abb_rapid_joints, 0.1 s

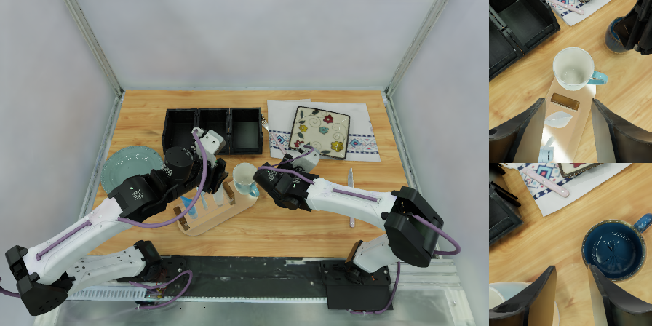R joints 56 84 53 -30 55 76, 278 -105 131, 83 -23 -51, -41 -87 -28, 29. L joints -50 52 55 -29 -10 -5, 214 91 269, 69 -57 -44, -63 -78 1, 44. Camera -167 10 952, 50 2 -86, 1 -100 -1
T_ROB_R: MoveAbsJ [56.0,84.5,52.7,-29.9,54.7,76.2], vmax, fine, tool0;
T_ROB_R: g_MoveTo 29.1;
T_ROB_L: MoveAbsJ [-50.4,52.1,55.1,-28.8,-10.3,-5.0], vmax, fine, tool0;
T_ROB_L: g_MoveTo 44.4;

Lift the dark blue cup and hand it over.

T_ROB_R: MoveAbsJ [53.5,92.7,61.7,-43.6,57.1,91.5], vmax, fine, tool0;
T_ROB_R: g_MoveTo 29.5;
T_ROB_L: MoveAbsJ [-49.0,50.1,54.4,-25.8,-5.2,-2.2], vmax, fine, tool0;
T_ROB_L: g_MoveTo 45.2;
